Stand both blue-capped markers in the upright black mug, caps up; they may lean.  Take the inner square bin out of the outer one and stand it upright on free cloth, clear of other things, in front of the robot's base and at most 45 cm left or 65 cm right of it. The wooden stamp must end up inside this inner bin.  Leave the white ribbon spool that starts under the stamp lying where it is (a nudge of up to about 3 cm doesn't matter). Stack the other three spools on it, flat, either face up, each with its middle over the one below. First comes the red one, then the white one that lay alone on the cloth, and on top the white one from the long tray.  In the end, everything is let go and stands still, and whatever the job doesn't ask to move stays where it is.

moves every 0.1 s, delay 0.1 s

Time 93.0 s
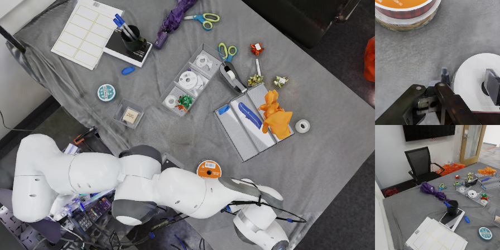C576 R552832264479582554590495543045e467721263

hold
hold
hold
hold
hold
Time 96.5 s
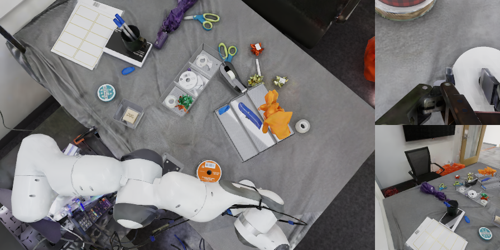C576 R555833262480581555589492544036e467724260

R496471501
R494478502
R492484502499499503490
R491486502499499503490
R492486502499499503490
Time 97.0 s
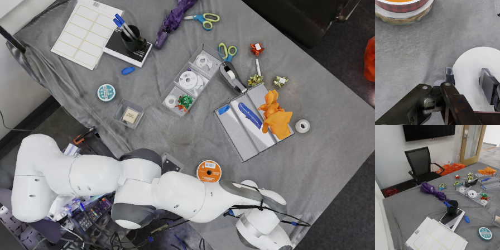C576 R555829261480582554589492544036e466721260

R493487501
R495489501
R496493501
R496498501
R497501500
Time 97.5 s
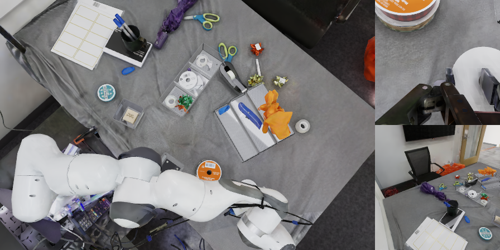C576 R554825262478582553589495545036e466719261

R498503500
R500503500
R501501500
R503501500
R503500500
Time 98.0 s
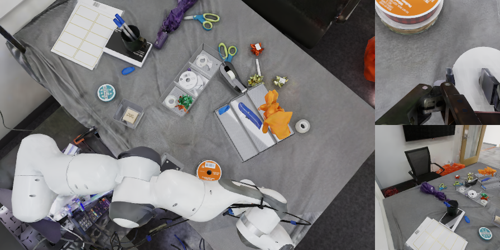C576 R553825262477581554589495545036e466718261

R503500500
R503500500
R503501500
R502501499
R502501499
R502501499
R502501500
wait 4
R495489502500495499490
R488477504499491499490
R478469507499486499490
R468464511499483500490
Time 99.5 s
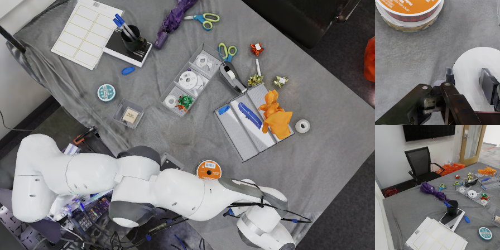C576 R553823262477583552587493549036e465717262

R456467514500482501490
R448472516500482502490
R442479516501483503490
R440483516501483503490
R440486515501484503490
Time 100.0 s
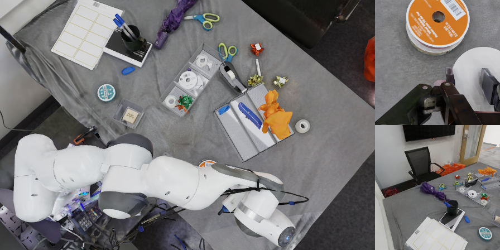C576 R542814267467583544573493568036e461705268

R441487515501485502490
R445491514501486501490
R448495512501487501490
R461497507501491500490
R470504504501493500490
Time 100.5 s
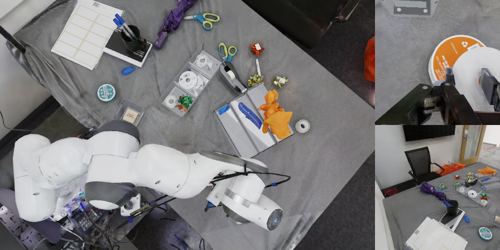C576 R525812274457582538559493580036e455694274

R477511502500495500490
R484510500500496500490
R489513499
R494513499
R497514498
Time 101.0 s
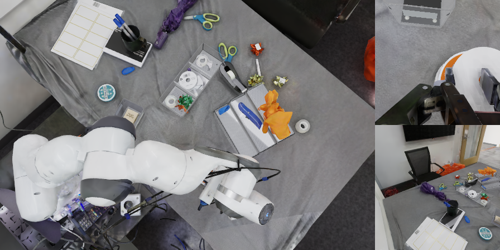C576 R519815275455581537554492584036e453692275

R498512498
R499512498
R499513498
R499514498
R499512498
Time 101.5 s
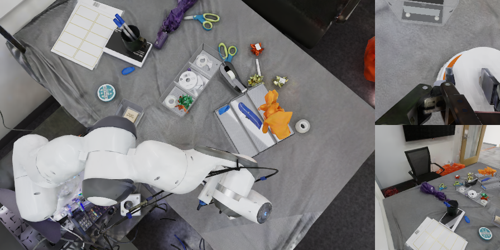C576 R518818275455582536554492584036e454693275

R498512498
R498512498
R498510499
R499508499
R500506499
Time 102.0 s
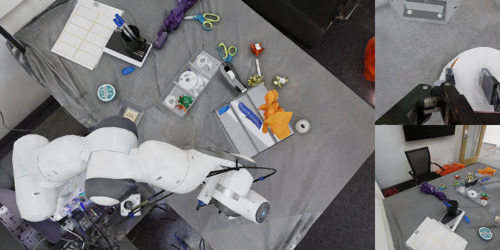C576 R517821275455582535553493584036e454694276

R501504499
R501504499
R501504500
R501504500
R501503500
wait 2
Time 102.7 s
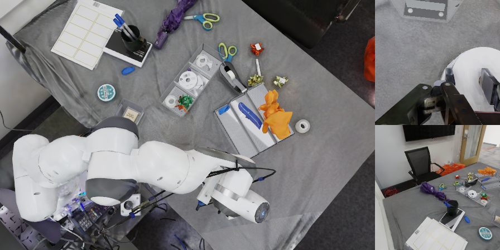C576 R517822275454582535553493584036e455694276

R502499501
R502499501
hold
hold
hold
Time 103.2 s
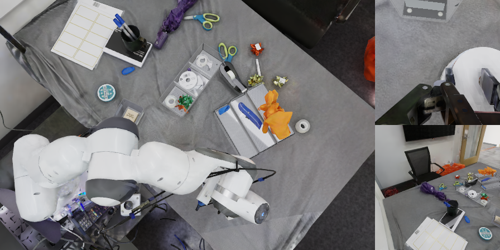C576 R517822275455581536554493584036e455694275

hold
R501499500500500500514
R501499500500500500510
R500500500500500500510
hold
R494487500
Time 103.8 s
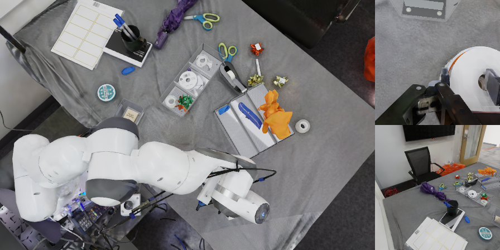C576 R517822275455582536554492584045e455694275

R490473500
R493463503499495497500
R495455506499490495500
R490457517498484492500
R485464528497480491500
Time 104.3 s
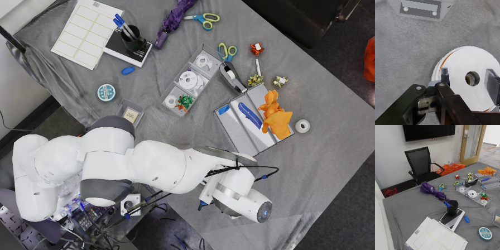C576 R520815276458584535550489586045e452690276

R480476537496479491500
R478487541495479491500
R477495542495479491500
R477499541496480492500
R478501539496480492500
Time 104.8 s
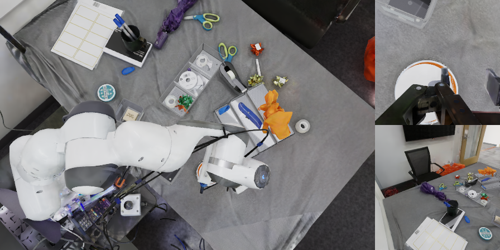C576 R518808292461589523526487596045e444683282

R480501537496480492500
R481500536495480493500
R482500537495481493500
R483499537495481494500
R483500537495480494500
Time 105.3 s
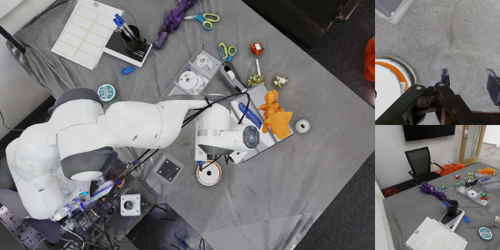C576 R515810310465593512502488599045e439680289

R484500537495480494500
R485500537495480494500
R486500537495480495500
R487501536495480495500
R490501537494480495500
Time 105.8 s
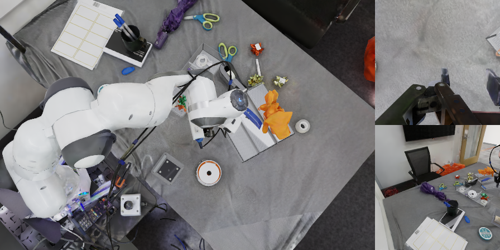C576 R510811328469595500479493597045e436680296

R493501538494479496500
R495503539493479496500
R497505540493479497500
R497507539492480498500
R497507539492480499500
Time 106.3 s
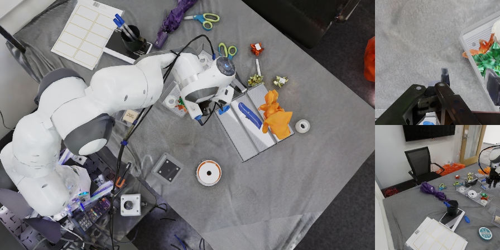C576 R506811345475596490456498590045e433682303

R497506539491480500500
R497505539491479500500
R498505540491479500500
R498506538491480500500
R500505526492485500500
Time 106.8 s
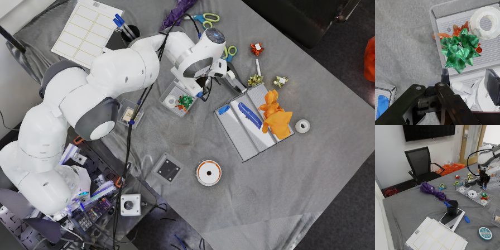C576 R503813362480596479436504577045e434689312

R502508520492487501500
R503509516492489501500
R504509514493490501500
R503509513493491500500
R503506508494493500500
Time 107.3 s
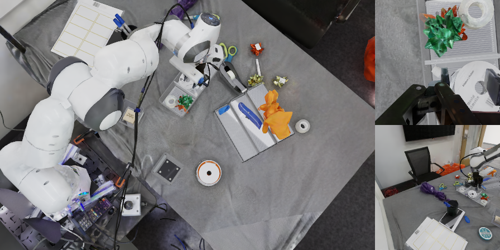C576 R502816372482594472426506567045e435696318

R502506505495494500500
R502505501495495500500
R502506500495495499500
R502506499495496499500
R501507500495496499500
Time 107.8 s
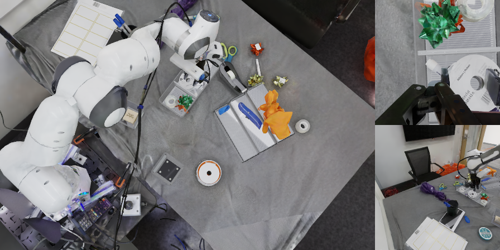C576 R502819375483594470424507564045e436701321

R501507500495496499500
R501504499495496499500
R501501498496496499500
R501499497496497499500
R502497497496497499500
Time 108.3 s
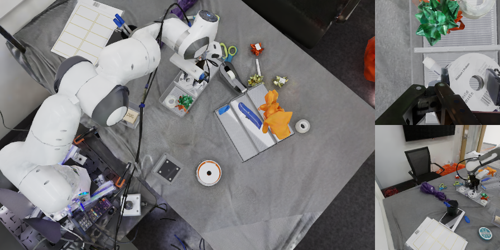C576 R502822375483594469423507563045e436703322

R502497497496497499500
R501497497496497499500
R500498497497498500500
hold
hold
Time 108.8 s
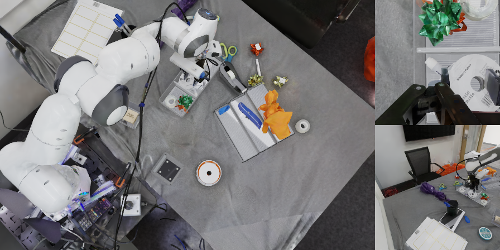C576 R502821375484593467422509562045e436703323

hold
hold
R503505499499500499500
R504509499
R505512500
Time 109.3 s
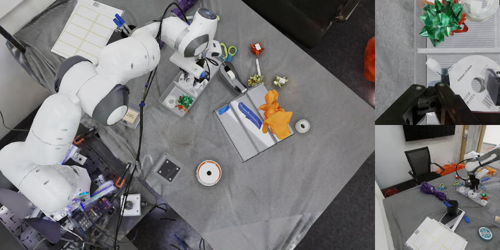C576 R502822375484593466421509561045e436704323

R504511500
R504511500
R503510500499501498500
R503510499
R503510499
